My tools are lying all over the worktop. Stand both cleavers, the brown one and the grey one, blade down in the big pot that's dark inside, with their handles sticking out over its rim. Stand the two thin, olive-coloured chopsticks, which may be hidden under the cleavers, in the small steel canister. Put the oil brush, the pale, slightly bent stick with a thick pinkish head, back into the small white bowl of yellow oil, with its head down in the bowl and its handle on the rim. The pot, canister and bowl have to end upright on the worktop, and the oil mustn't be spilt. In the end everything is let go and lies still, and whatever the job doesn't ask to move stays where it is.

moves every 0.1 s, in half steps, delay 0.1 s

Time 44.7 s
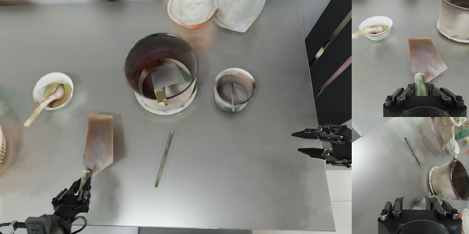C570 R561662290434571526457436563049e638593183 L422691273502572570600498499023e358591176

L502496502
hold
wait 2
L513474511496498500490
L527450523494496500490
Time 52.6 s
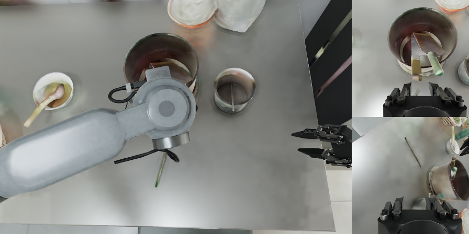C570 R561662290434571526457436563049e638593183 L480661310490590543598501521038e404587249

L494518452506510500500
L494528456506510500496e477488485
L488538453510510500500e471488481
L479548439510510502500
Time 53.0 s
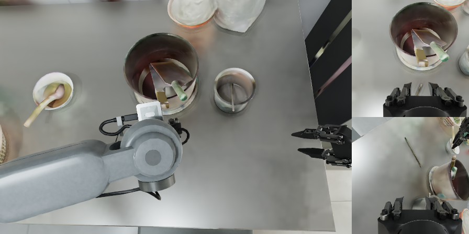C570 R561662290434571526457436563049e638593183 L478667301493586550599499515035e397587245

L492530458504508500500
L492536458504508500500
L490542458510510500500e481496487
L485562437506512502500e481500485
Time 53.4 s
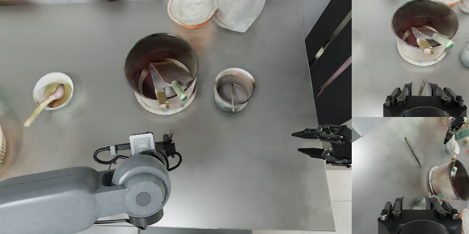C570 R561662290434571526457436563049e638593183 L476674294496584555599498510035e392588242

L490534462504508502500
L490534460506508500500
L488542457512510497500
L483562435508512500500e481520483
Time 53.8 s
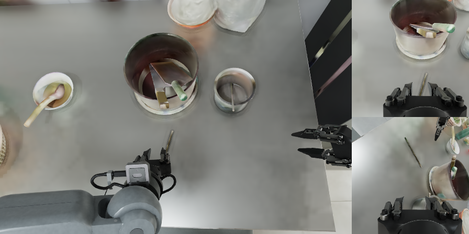C570 R561662290434571526457436563049e638593183 L473682285501578562600497503035e388590239

L492540458504508500500e494506494
L490538460506512502500
L488544461516516499500
L483562439512516499500
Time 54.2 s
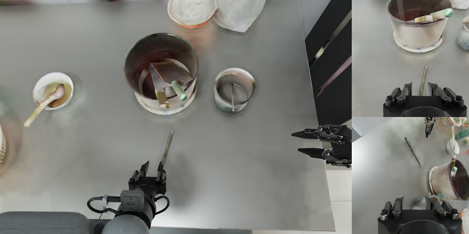C570 R561662290434571526457436563049e638593183 L471689280506573569600497494035e386593236

L487564447516518499500
L490560462518518499500
L486558469510514502500
L491546486508510502500e493538484
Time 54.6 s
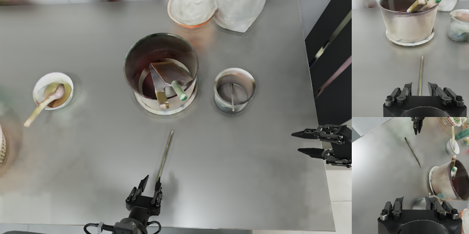C570 R561662290434571526457436563049e638593183 L470699272516564575598497482035e384601234

L496538498508508502500e493538484
L496536500506506502500
L500526502506506500500
L500522500506504500500
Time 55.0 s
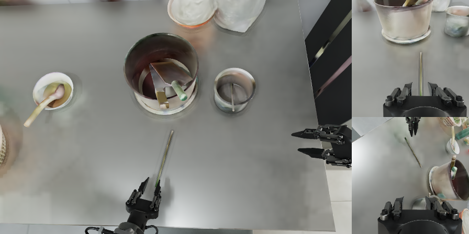C570 R561662290434571526457436563049e638593183 L469706273520559579597499476035e383607232

L498520498504504500500
L500518498e493516488
L500514500502502500500e493518486
L500512502504502500500
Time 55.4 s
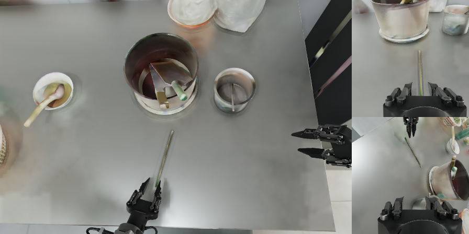C570 R561662290434571526457436563049e638593183 L469708273522557579597499474035e383609231

L500512502
L500512500502504500500
L502506498
L498506498
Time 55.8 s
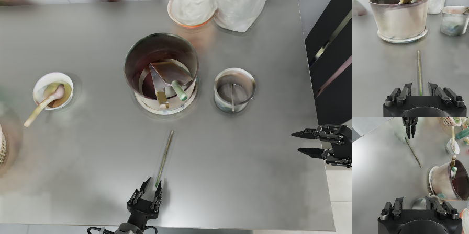C570 R561662290434571526457436563049e638593183 L469710273523555580596500473035e383610230

hold
Le496506494
Le496506494
hold
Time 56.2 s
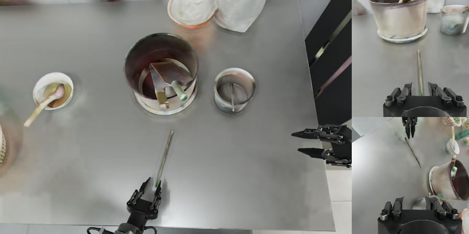C570 R561662290434571526457436563049e638593183 L469710273523556580596499473035e383611230

hold
hold
L504516508
L509534516500498500500
L507536518
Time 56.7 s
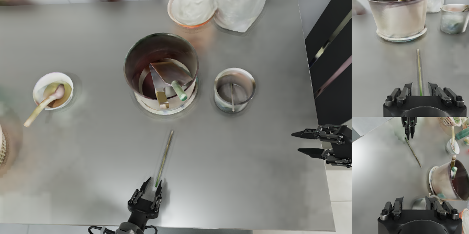C570 R561662290434571526457436563049e638593183 L470713274523556580596500473035e384613230

L505528516e506528494
L501522512e499524488
L498520510
L500512506500498500465
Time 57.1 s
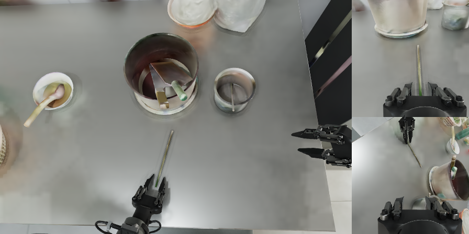C570 R561662290434571526457436563049e638593183 L471718278523555580596499473029e386617230

L500510500498498502465
L500510494498500502477
L498506496e496506492
L498488496496500500500e483496485
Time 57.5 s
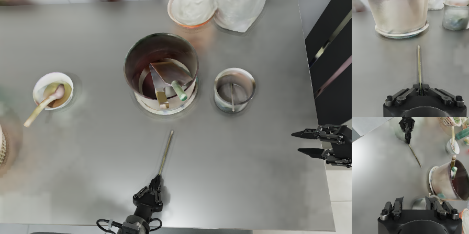C570 R561662290434571526457436563049e638593183 L471718278522556580596500473005e385616229

L496472494494498498500
L500450498492496496496
L504436502492496494496
L506420504488494493496
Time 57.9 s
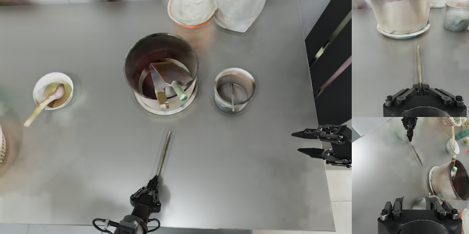C570 R561662290434571526457436563049e638593183 L470711277521560577597497476005e381612226

L504412500482494491496
L508402504481494489496e456458456
L506406504481492489496e460468456
L508442504490494490496
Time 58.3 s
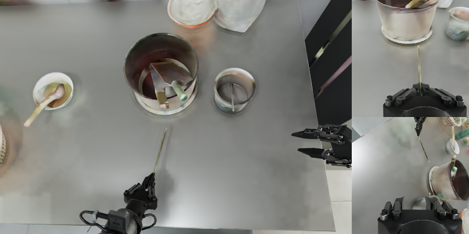C570 R561662290434571526457436563049e638593183 L470695276520570568598488483005e374604221

L508474508
hold
hold
hold
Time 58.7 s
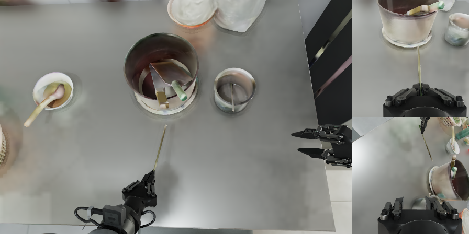C570 R561662290434571526457436563049e638593183 L472692277521571567598486484005e374602222

L523488515496500498496
L545478530492498496496
L556466547494496496496
L554468547492496496496
L550470544494496496496
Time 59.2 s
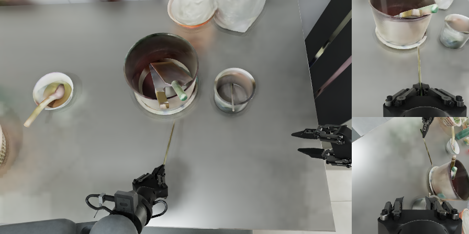C570 R561662290434571526457436563049e638593183 L481688283522575562598483487005e380603228

L548470546494496496496e536512536
L552472544490496496496e540516536
L554472545490494494496
L533482530496496496496
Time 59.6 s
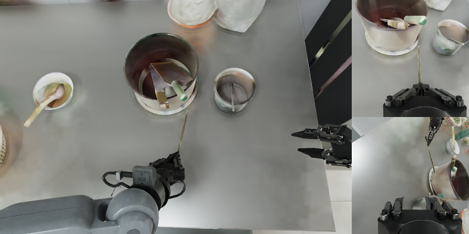C570 R561662290434571526457436563049e638593183 L492682290523579557597479491005e388603236

L530482533496496498496
L544480536492496496496
L556466547492496494496
L530480533496496498496
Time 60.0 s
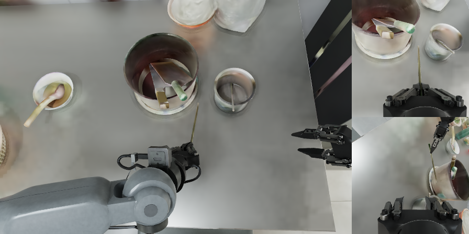C570 R561662290434571526457436563049e638593183 L502678297523581553597476495005e396604243

L530478533496496498496e531508519
L544480534490496496496e543510526
L558470545490494494496
L529484531496496498496
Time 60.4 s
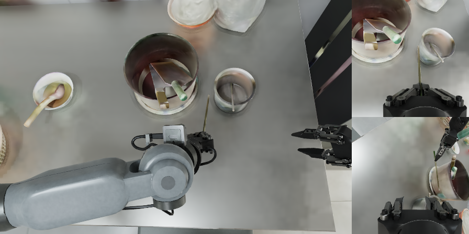C570 R561662290434571526457436563049e638593183 L510674303524584549596473499005e404604248

L530480533496496498496
L542482536490496496496
L556470549490494494496
L530480535494494496496
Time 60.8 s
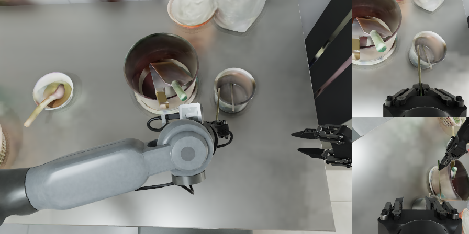C570 R561662290434571526457436563049e638593183 L519670309525586544596471503005e414603252

L528496537490494496496
L536508546484492495496
L543506554484490493496e563528513
L520530549482490493496e550544504
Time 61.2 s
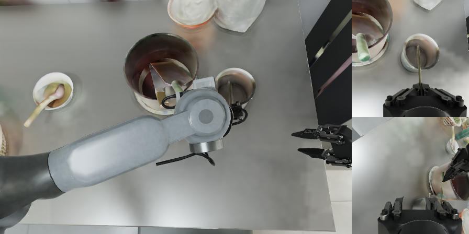C570 R561662290434571526457436563049e638593183 L526670317527589537594468509005e422604255

L508556542480490491496
L500560538480490493496
L499538524488494497496
L497530518494496496496e520536493
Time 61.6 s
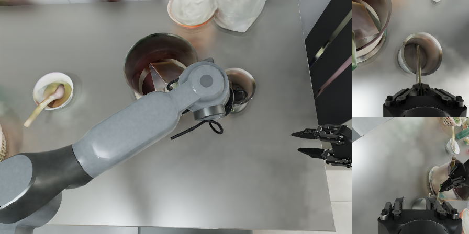C570 R561662290434571526457436563049e638593183 L528679323529592527592465518005e430611255

L499532512494496496496e518540491
L498536508492496498496
L498526510494498498496
L498520510
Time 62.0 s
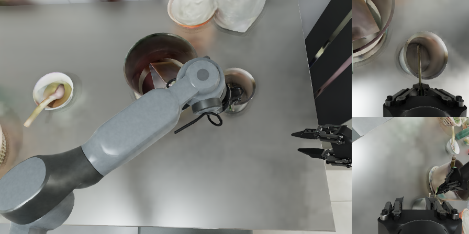C570 R561662290434571526457436563049e638593183 L528685326531592524591464521005e433615254

L496518506
L500514502498498500496
L500514502e510516496
L498514502496500500496e510518496
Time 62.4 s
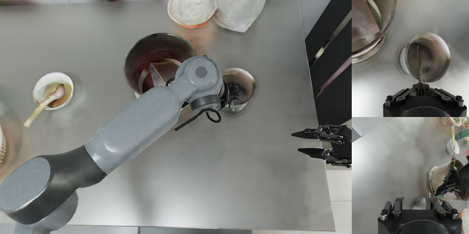C570 R561662290434571526457436563049e638593183 L528688327531592523591464522005e435617254

L500514502
L498512506
L500510502
L500506498
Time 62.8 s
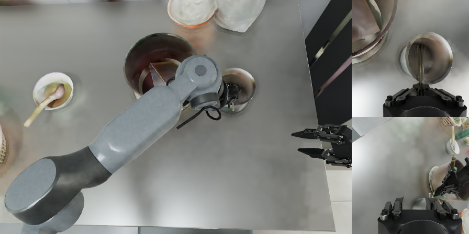C570 R561662290434571526457436563049e638593183 L527689327531592522591464522005e436618254

hold
hold
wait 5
L498500500500498500518
L498500500500498500518
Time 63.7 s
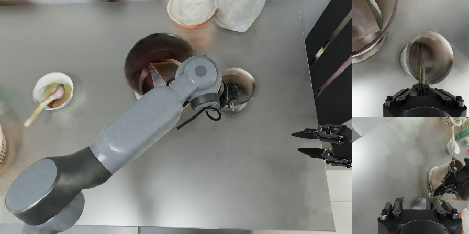C570 R561662290434571526457436563049e638593183 L528689327531592522591464523007e436619254

L498500500500500500515
hold
hold
hold
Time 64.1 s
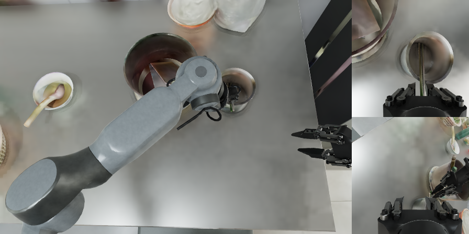C570 R561662290434571526457436563049e638593183 L527690327531592522591464523022e435618254

hold
L494476494
L487450489
L489424478
L490412464
L489416438
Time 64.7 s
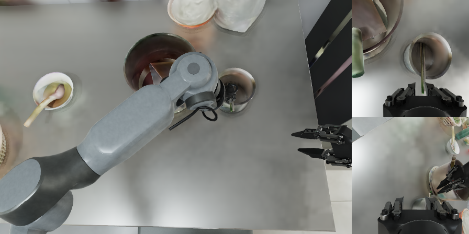C570 R561662290434571526457436563049e638593183 L523678322530593522591465524022e429616253

L488418420e445500487
L488440418502502498511e449506484
L490458426500504496511
L483472435500502498508
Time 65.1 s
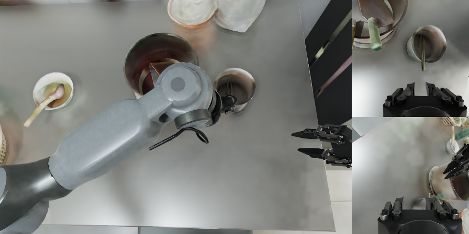C570 R561662290434571526457436563049e638593183 L519666306531593522590465524032e418615251

L488478457
L492484462500502500512
L488488465500502500512
L488488469500500498508
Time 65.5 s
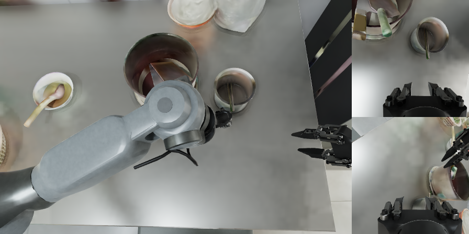C570 R561662290434571526457436563049e638593183 L516663299531593522591465523043e413615249

L491490474e476484495
L493492480e482480499
L491492486
L495494486
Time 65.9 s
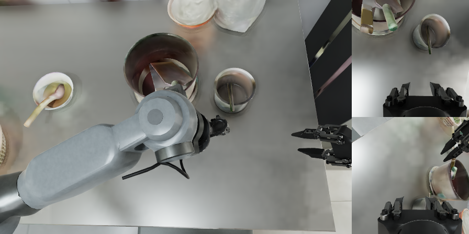C570 R561662290434571526457436563049e638593183 L514661295531592522590464523044e409613248

L497496488
L498496490
L496496490
L495494488e490484500
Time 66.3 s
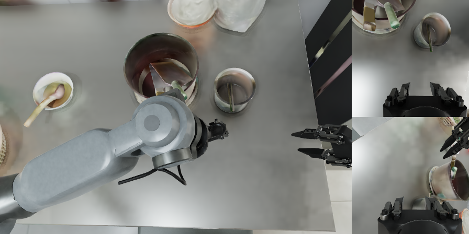C570 R561662290434571526457436563049e638593183 L513661293531592522590464523044e407612247

L498496492e490482500
L500496498
hold
hold
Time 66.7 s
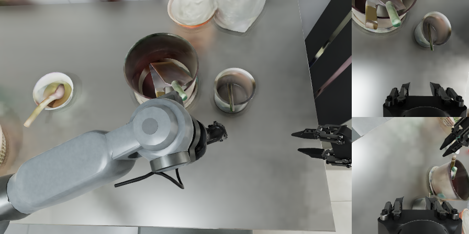C570 R561662290434571526457436563049e638593183 L513661292531592522590464523044e406611247

hold
hold
hold
hold
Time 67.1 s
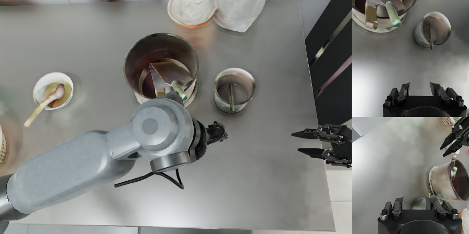C570 R561662290434571526457436563049e638593183 L513660292531592522590464523044e406611247

hold
hold
hold
hold
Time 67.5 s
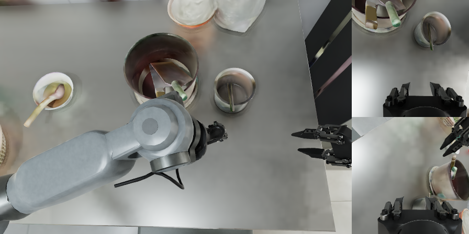C570 R561662290434571526457436563049e638593183 L513660292531592522590464523044e406611247

hold
hold
hold
hold
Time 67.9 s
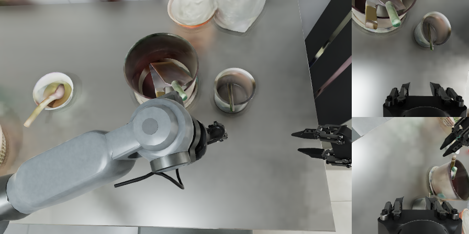C570 R561662290434571526457436563049e638593183 L513660292531592522590464523044e406611247

done
